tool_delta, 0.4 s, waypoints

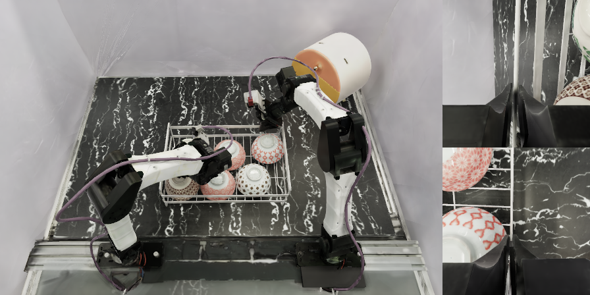R 127 863 609, -66 76 -1, -1 0 100, 2. L -196 819 452, -63 43 65, 56 83 0, 5. Camera 960, -1 85 52, 100 2 0

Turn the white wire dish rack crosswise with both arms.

R496501500500498501532 L503500498500501500522
